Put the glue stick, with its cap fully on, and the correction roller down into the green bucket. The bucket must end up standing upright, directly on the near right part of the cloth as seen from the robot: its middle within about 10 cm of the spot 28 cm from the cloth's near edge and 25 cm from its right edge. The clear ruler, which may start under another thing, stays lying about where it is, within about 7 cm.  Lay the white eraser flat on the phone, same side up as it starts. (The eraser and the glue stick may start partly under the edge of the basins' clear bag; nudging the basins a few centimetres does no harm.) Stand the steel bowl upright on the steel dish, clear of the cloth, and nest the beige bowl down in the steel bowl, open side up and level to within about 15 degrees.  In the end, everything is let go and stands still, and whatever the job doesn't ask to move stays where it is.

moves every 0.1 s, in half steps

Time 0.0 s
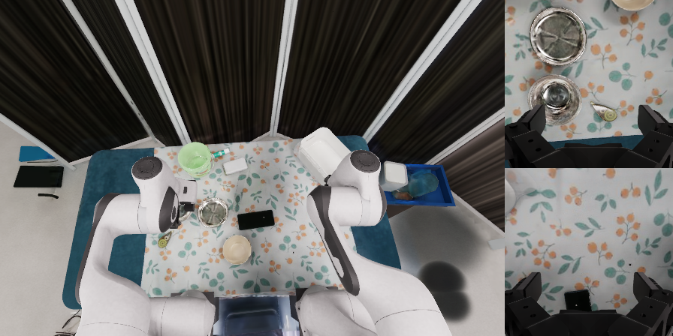C566 R565726316499600498501498400085e568638200 L439726311499600495500495400085e442638195

R478510518 L477498488502494498475
R456522536500498500500 L452498473507486495475
R445528545 L443496466509484493479
R431536554498496502500 L432514455511478491488
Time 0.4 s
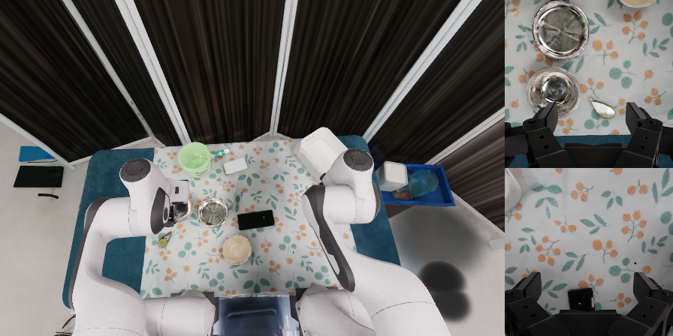C566 R561728319499600499504499400085e568637203 L434725310502600497507497400062e443640193

R424542559498496502500 L431532447513476489500
R419544565498496502500 L429548443513476489500
R417544568498496502500 L431560447515474489500
R417544568498496502500 L435568450517474490500
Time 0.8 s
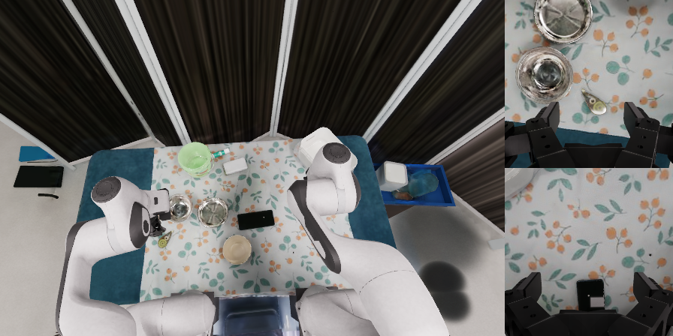C566 R551733327500600499508499400085e567633214 L423730303508600502522500403060e446643187

R417544570498496502500 L436572454517474488500
R439534552 L459554466513482491500
R437536552498500504500 L463556470513482491500
R435536554498498504500 L462562474513480491500
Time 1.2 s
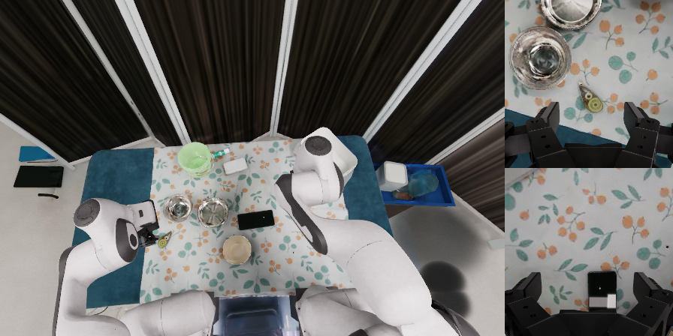C566 R543738334500600499511499401085e566631226 L415738298514599509535504406060e449645184

R424540559 L455572472513478489500
R437534546 L466560475509484493500
R435538550498498502500 L468566477509484491500
R433540554498498502500 L468574481507482489500
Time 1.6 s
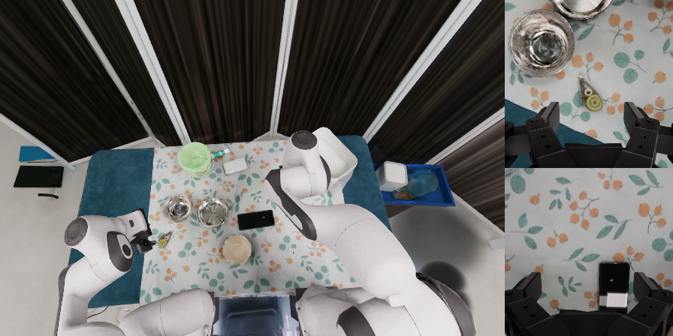C566 R535742340500600499514499401085e564631236 L409746295518597516546506411060e449645185

R426542561500496502500 L464586480507478487500
R419546567500496502500 L468590481506478484500
R419550569500496500500 L475590486505480486500
R421552569500494500500 L481584490505480486500
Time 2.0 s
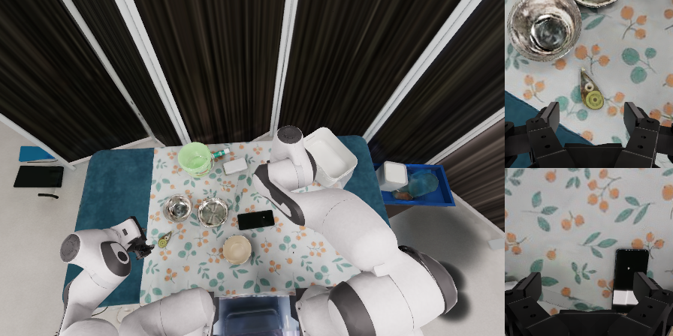C566 R524747348498600499518500402085e561632248 L404757292523595522557506418060e446641190

R423554571500494498500 L486576495503482486500
R423554571500494498500 L492570497503486488500
R423554573500494498500 L496564502503488490500
R423554573 L500558502501490492500
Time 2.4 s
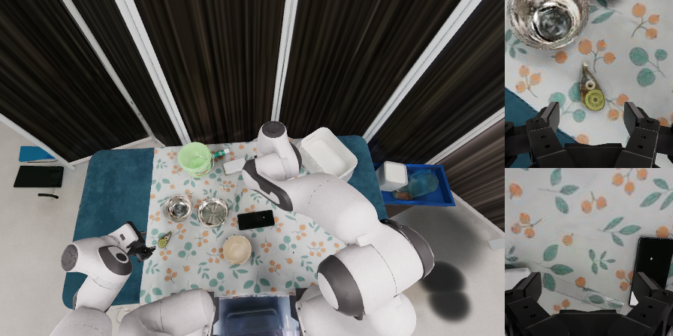C566 R513753356498600499522500402085e557635260 L402766292527593527564503423060e439637198

R423554573500494498500 L502554502501492494500
R423556573 L502550502501494494500
R423556573500494498500 L502546502500494496500
R423558573500494498500 L502542502500496496500
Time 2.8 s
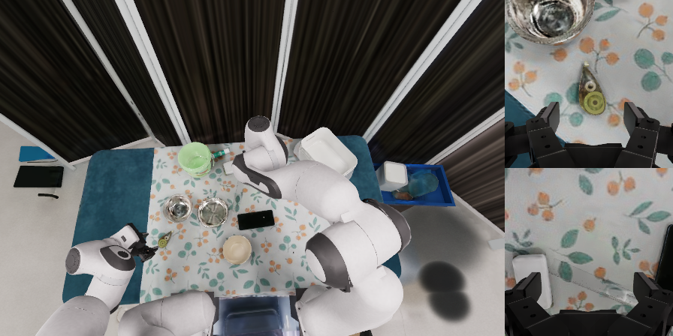C566 R503759365499600499526499403085e553641272 L402771292529591529568501427060e434635205

R423558573500494498500 L502538502500496498500
R423560571500494498500 L500532502500498498500
R423562569500494498500 L498528502500498498500
R429560566 L498526502
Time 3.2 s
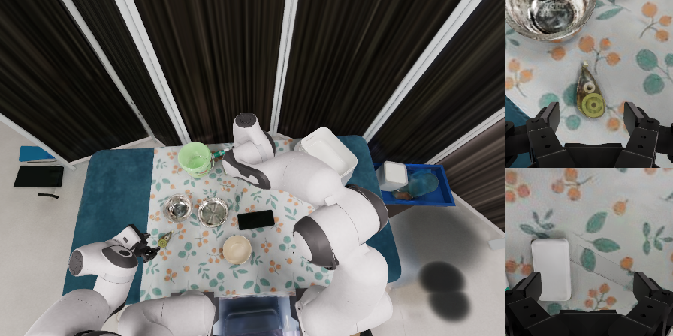C566 R492766373498600500530500405085e549649283 L403775292531590530570500428060e429634209

R447548551500498496500 L496520502
R458544544 L496516502500500500500
R468540537500500496500 L494514501
R473536532 L494512501
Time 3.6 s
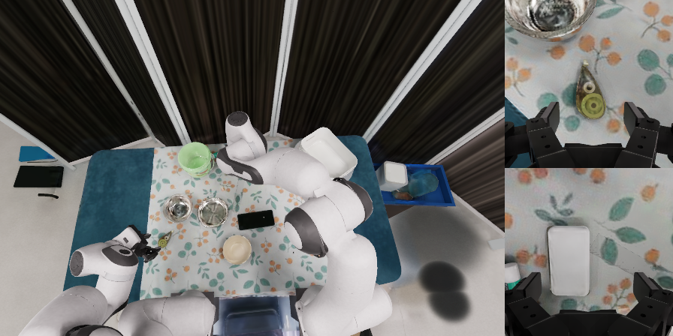C566 R486771379497600500532501405085e545655289 L403777293531590530570500429060e427634211

R477534528499500494500 L496512502
R482532524 L496512502
R486528521499500494500 L496512502500500502500
R488526519 L496510502
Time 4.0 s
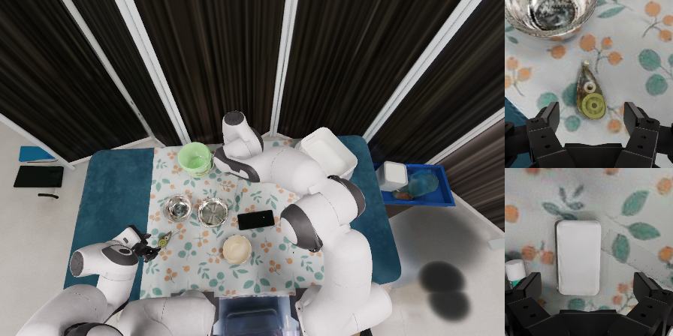C566 R483775381497600500533501406085e543659293 L403777293531590531571500429060e427634212

R490524517 L496510500
R491522515 L496510500
R491522513499500494500 L496510500
R495518510499500494500 L498508500
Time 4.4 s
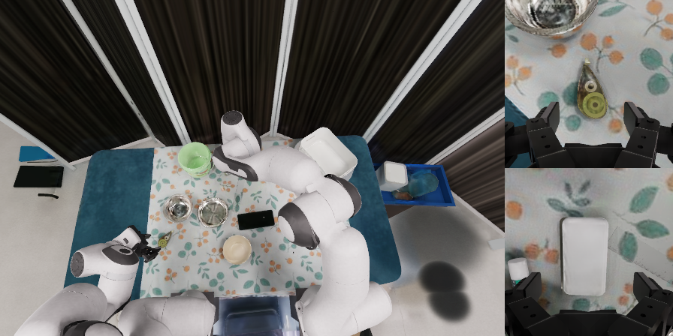C566 R481777383497600500534501406085e542662294 L402778293531590531571500429060e426634213

R497516508499500494500 L498506500e502496520
R501512506499502494500 Le502496516
R503510506501502494500
R504508504501502494500
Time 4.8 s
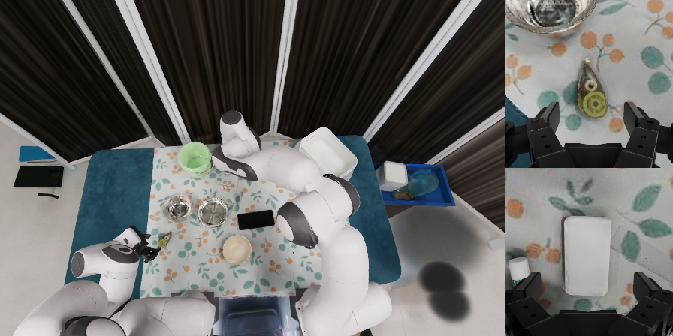C566 R481777384497600500534501406085e542663295 L402779293531590531570500429060e426634214

R504508504501502494500
R502508502
R500508502
R500504502
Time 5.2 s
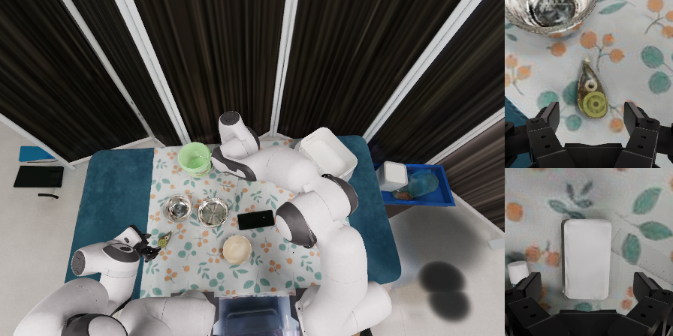C566 R481778384500600500533500406085e541663295 L402779293531590530570500429060e426634215

hold
hold
hold
hold
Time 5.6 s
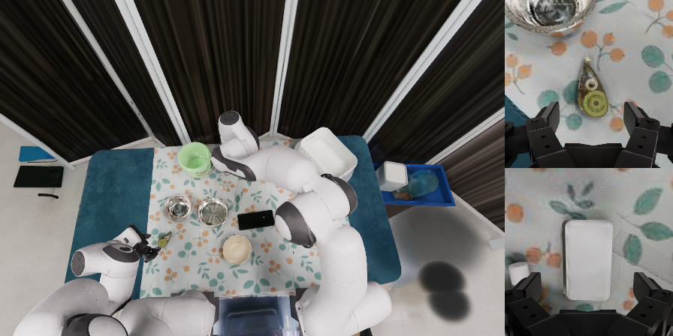C566 R481778384500600500533500406085e541664295 L402779293530590530570500429060e426633215

hold
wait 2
R498530498 L509502507491498505500
R496560498498502500500 L517506512485498513500
R496566498 L517508512483496514500
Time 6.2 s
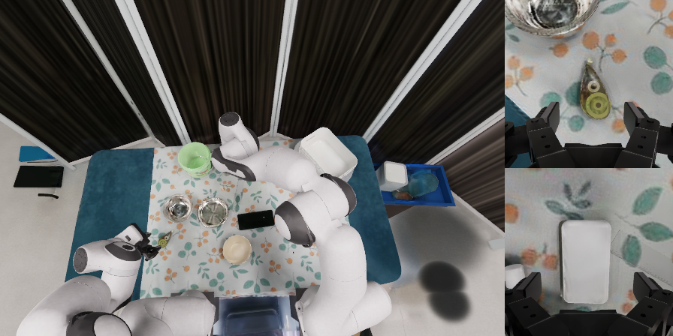C566 R481782383501600499532499405085e540665296 L403778294528592528570501429060e428633217

R494574503 L521520508476494520500
R491574509 L520528506469494525500
R491560513506502505500 L516540502469492527500
R491548515506500505500 L512550499469492525500
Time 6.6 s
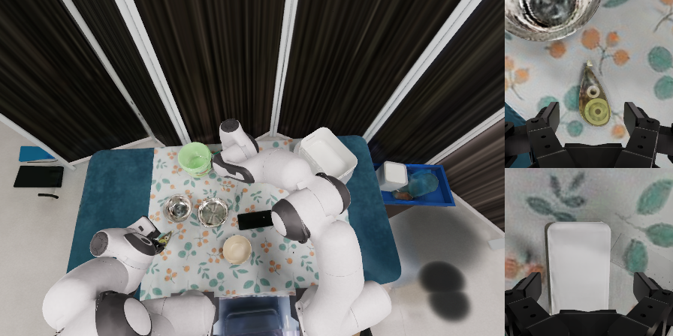C566 R482792382501600497532497405085e539670299 L406781297516597518571501429060e432631227

R491528515506500505494 L506560497478494518500
R491512515506500503494 L502566496485494511500
R491504513506500503489 L498560500491496505500
R491502513506500503493 L493554505493500505500
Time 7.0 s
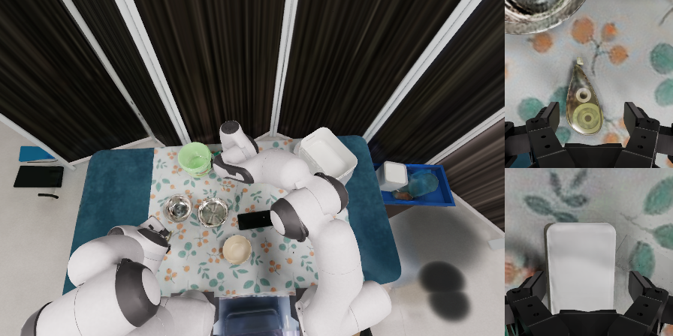C566 R481794383501600498532497405074e538672300 L409789295513598513573499432060e433632242

R491504511506500505489 L487544509493502505500
R493504509506500505494 L485536513495502506500
R495506508504500502460 L485524513498502504495
R498506504502500502460 L489514511498502502495
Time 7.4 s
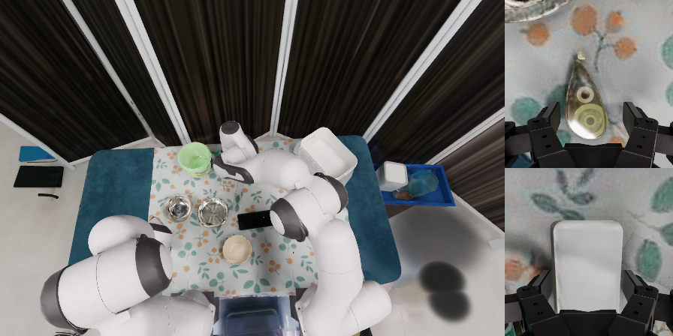C566 R480794384500600499532499405061e538672300 L407794295510599511573500431057e436634253

R500504500502500500460 L497508512498502500492
R500502500500500500460 L501504512
R500486498500500500460 L505502511500500498493
R500470498500500500460 L505502511
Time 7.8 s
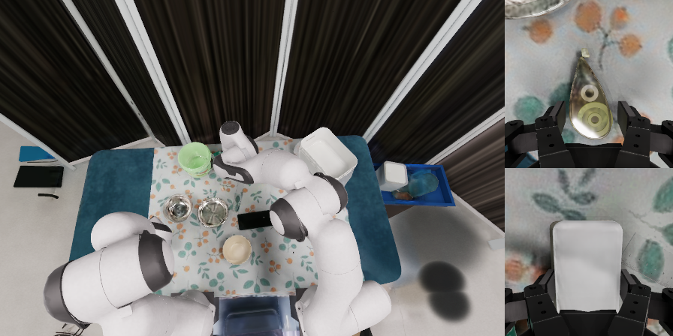C566 R480794384500600500532500405056e538672300 L406794296509599510573500431048e436635255

R508454475500502500490 L505502509500500498460
R519438450 L505504507500500498460
R524436438498504500490 L502502502500500498460
R532440415498506500490 L500502500500500498463
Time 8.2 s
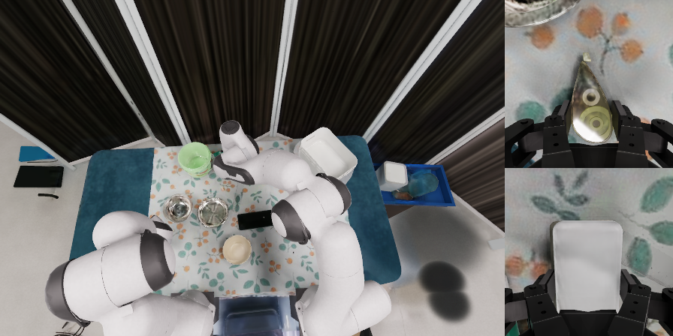C566 R481790382500600501531501405056e539667297 L407794297510599511573500431037e436635256

R538446397498508502490 L500502500500500498463
R541456389498508502490 L500502500498500500463
R545462382496508502490 L500490500
R548464378496508502490 L500476500
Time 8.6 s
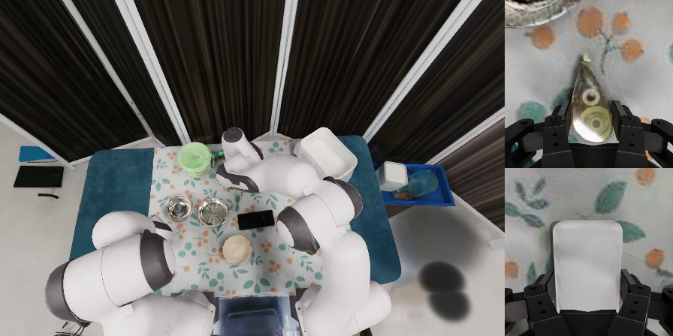C566 R485786371501600501528501404056e542658290 L406794297510599510572500430037e436635255

R545466382496508504490 L502466498
R543468384498508504490 L508438499
R543470386498510504490 L516412500504494498490
R545472388498510504490 L518390500506492499490e517476285
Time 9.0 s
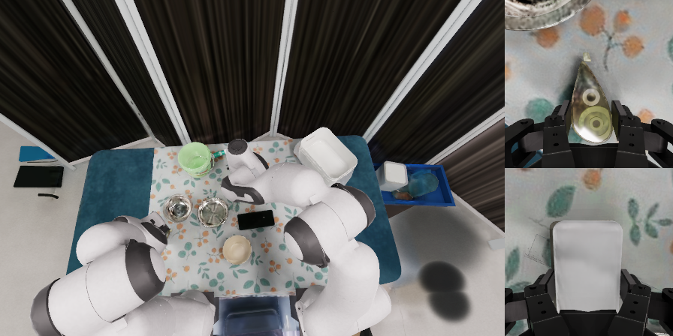C566 R490784358501600501525501403056e544650283 L406790298510599504570496429037e434633247

R542474394498508504490 L518370506508492503490e548482276
R540476401498508504490 L511358509507492507490e573494282
R537478407498508504490 L507360511507492511490
R529480426498506504490 L508396503505492511490
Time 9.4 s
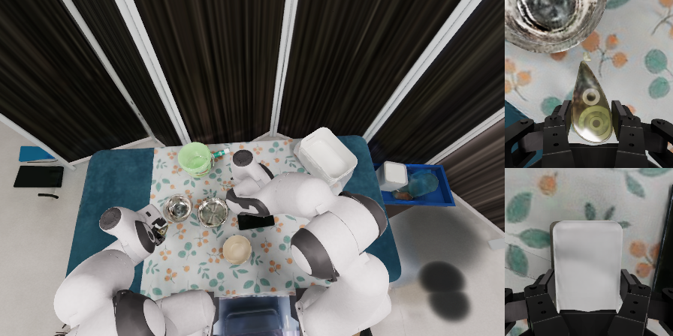C566 R494783347501600501523501403056e547645276 L408774301510599504570495429037e438631224

R527480432498506504490 L507408509503492510490
R526482434498506504490 L507412515501494512490
R527484432498508502490 L506404523497494512490
R524484442498506502490 L500422520499494512490
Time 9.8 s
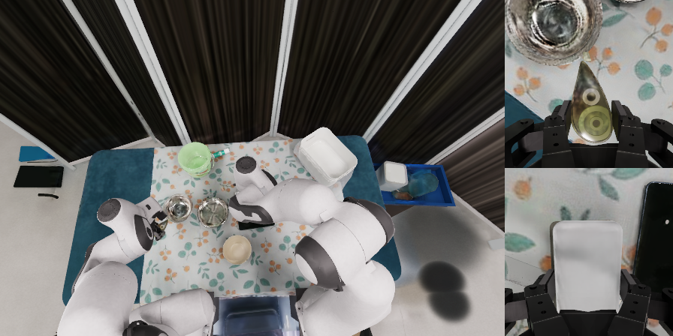C566 R497782341501600501521500402056e548642272 L410763304509600503570496429037e444632214

R523486444498506502490 L497422530499494514490
R521486444498506504490 L501424536497494514490
R522488442498506504490 L504418545495494514490
R519488450 L501434536497494514490
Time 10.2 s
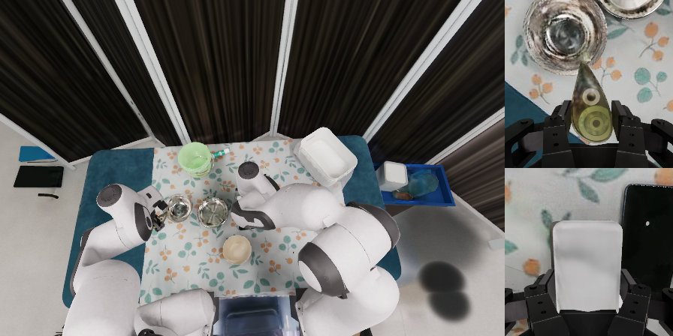C566 R498782336501600500520500402056e549640269 L412753310506600501570496429037e446633211

R519486452 L504440547497494514490
R519486452 L507446553497494514490
R521488450500506502490 L512444565495494514490
R518488458 L507458553495494512490
